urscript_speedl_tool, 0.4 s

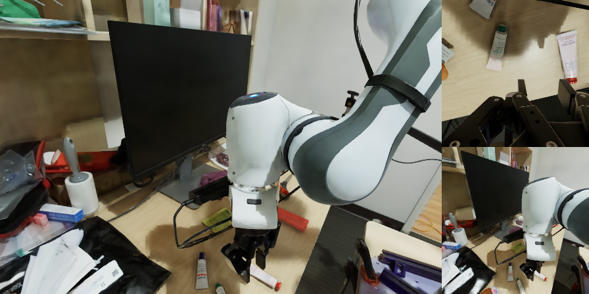R 97 419 292, 12 99 -10, 78 -3 63, 40. Camera 507, 3 45 89, 100 -8 0

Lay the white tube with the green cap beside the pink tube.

speedl(in_tool([0.013, -0.045, 0.033, 0.02, 0.11, 0.26]), a=5)
rq_move(139)
